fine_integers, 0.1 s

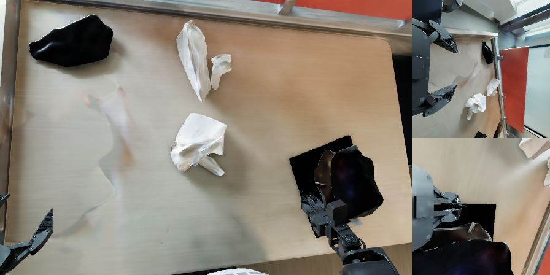R 210 -409 18, 53 -5 -85, 22 -95 20, 9. L 273 434 230, 75 -35 -57, -40 -92 4, 92. Camera 306 194 919, 15 -24 -96, -4 -97 24
20958,-40862,1758,28646,4141,8133,899,27251,43396,22953,25524,-5046,13274,9240

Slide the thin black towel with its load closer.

20871,-40865,1661,28659,4124,8097,0,27251,43396,22953,25524,-5046,13274,9240
